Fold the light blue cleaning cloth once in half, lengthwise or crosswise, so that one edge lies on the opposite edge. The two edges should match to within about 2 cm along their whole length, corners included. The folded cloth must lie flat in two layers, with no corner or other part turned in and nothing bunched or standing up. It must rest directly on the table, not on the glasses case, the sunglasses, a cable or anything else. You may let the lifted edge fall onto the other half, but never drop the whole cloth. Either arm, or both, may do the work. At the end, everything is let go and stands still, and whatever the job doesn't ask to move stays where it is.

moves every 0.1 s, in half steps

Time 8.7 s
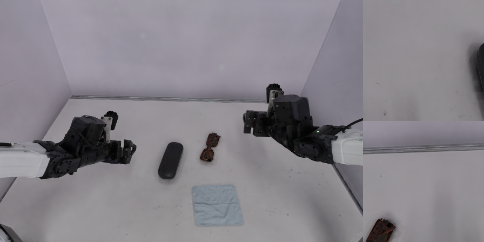C541 R562614392491542590599509506090 L455636380533559574594483471090

R479502482486494502487
R460504463474488505487
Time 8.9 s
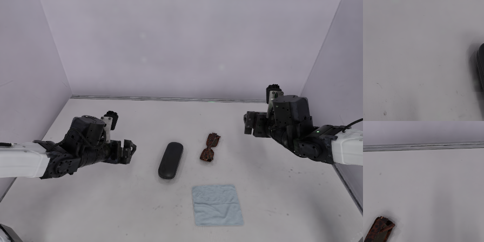C541 R562616391490545589599508507082 L455636380533559574594483471090

R422512430452484507479
R390510406439480512487
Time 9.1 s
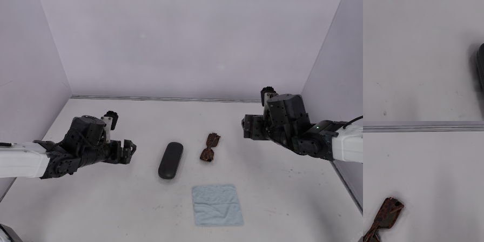C541 R556616386485553583599510511069 L455636380533559574594483471090

R376528389430484508479
R381558378423490500487
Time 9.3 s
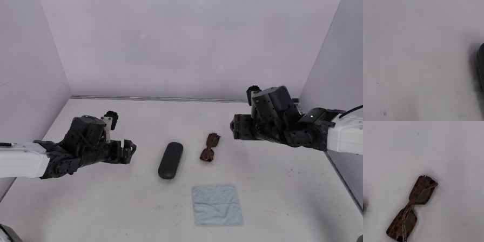C541 R544616379477564574597515517057 L455636380533559574594483471090

R397588374423500490479
R407596374426504485487
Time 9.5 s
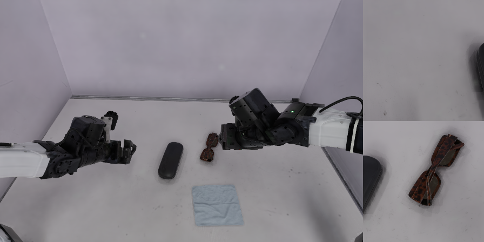C541 R534623370477577560597515518044 L455636380533559574594483471090

R415598380433510483481
R419596388440514480489
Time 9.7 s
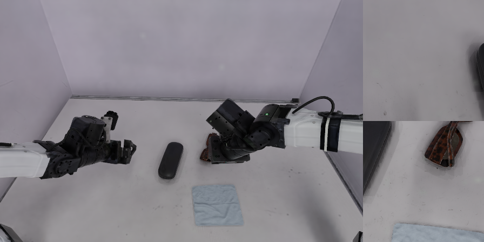C541 R526631362481587546598512516033 L455636380533559574594483471090

R426604401447518478493
R432612407453518476500
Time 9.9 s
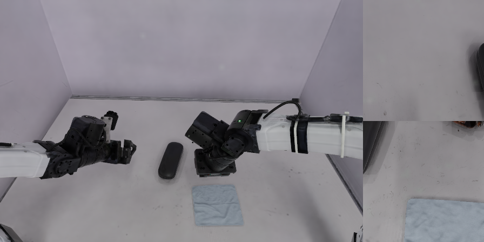C541 R518639354487593535599508513030 L455636380533559574594483471090

R451610424464518478500
R467602441473518480500
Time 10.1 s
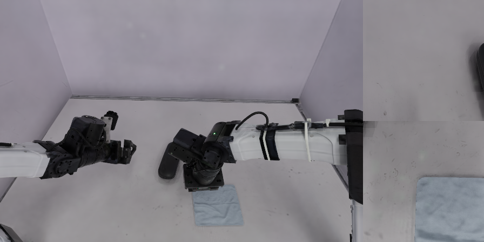C541 R514650349495596526599502511030 L455636380533559574594483471090

R481574461482516487500
R484552478489512492500
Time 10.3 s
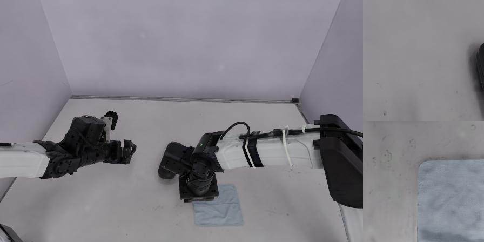C541 R513657346500598522600498508030 L455636380533559574594483471090

R488522489494510498500
R489504494499508502500
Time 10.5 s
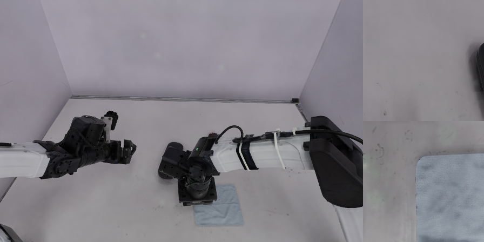C541 R513660345502598520600497506030 L455636380533559574594483471090

R490492497500506503500
R490490497
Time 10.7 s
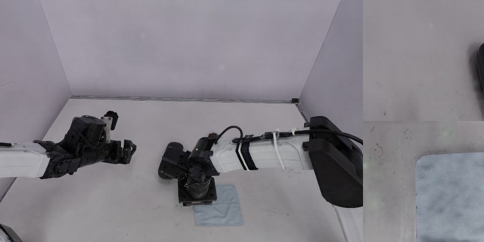C541 R513660345502598520600497506030 L455636380533559574594483471090

R490490497
R490490497
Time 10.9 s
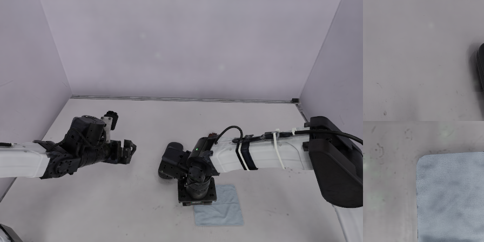C541 R513660345501598520600498505030 L455636380533559574594483471090

R491490498
R496494499
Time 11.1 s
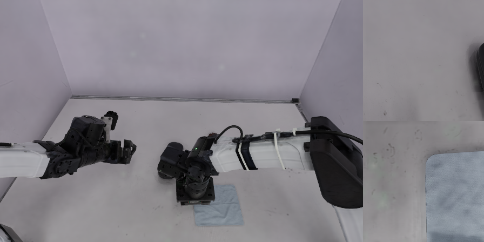C541 R511659345500598520600499505030 L455636380533559574594483471090

hold
R507502500
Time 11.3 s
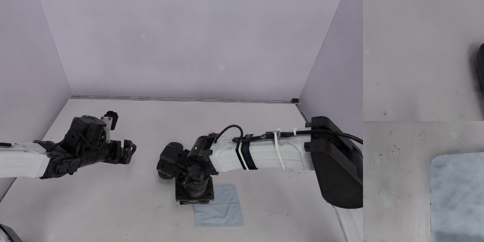C541 R511659345499598521600500504030 L455636380533559574594483471090

R507504500
R506504499
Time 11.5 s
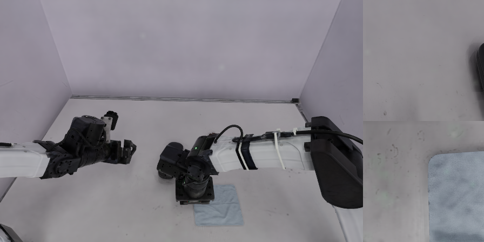C541 R511659345500598520600500504030 L455636380533559574594483471090

R504502501
R504502501
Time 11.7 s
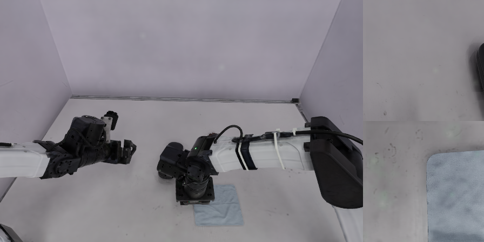C541 R511659345500598520600499504030 L455636380533559574594483471090

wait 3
R503506502
R504512501
R507518500
R511524498
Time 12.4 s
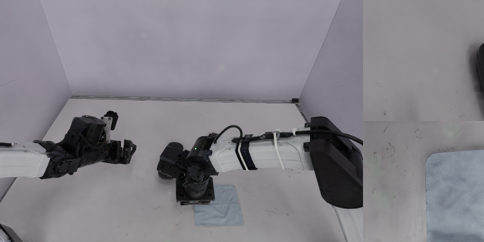C541 R512659344501598520600499504030 L455636380533559574594483471090

R512528497
R511528498
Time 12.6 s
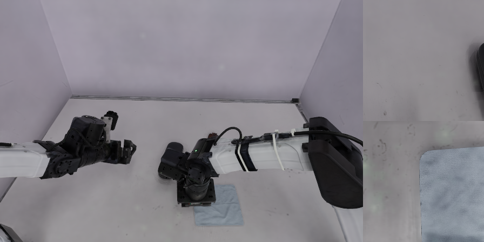C541 R512661344501598520600498504030 L455636380533559574594483471090

R507528500
R503528502
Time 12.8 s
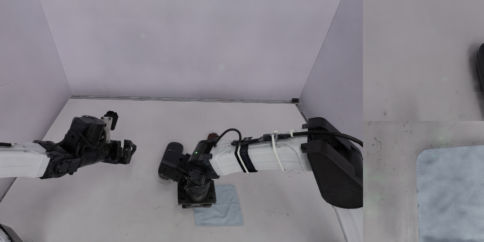C541 R513662344501598520600498504030 L455636380533559574594483471090

R503526502
R503526502
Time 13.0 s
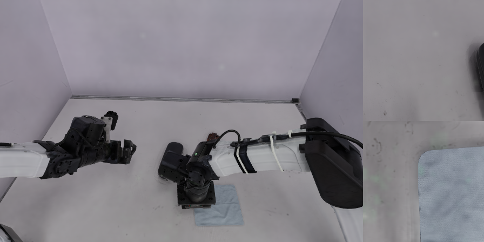C541 R513663344501598520600498504030 L455636380533559574594483471090

R504528501
R506526502
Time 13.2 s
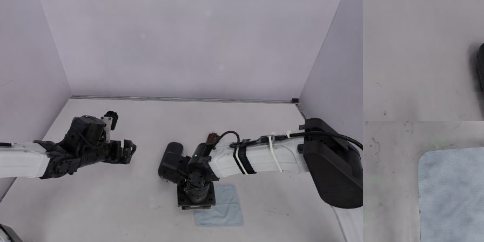C541 R512664344501598520600498504030 L455636380533559574594483471090

R506528502
R506530502
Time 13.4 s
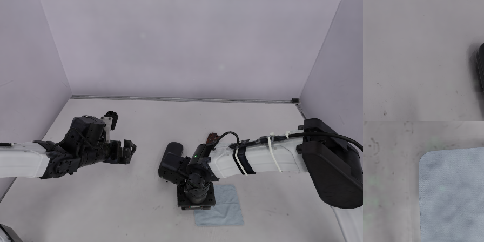C541 R512664344501598520600498504030 L455636380533559574594483471090

R500500500
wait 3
R499496502
R499492502
R499492502
R497492500
R497494500
R499494502
R498494503
R496494502
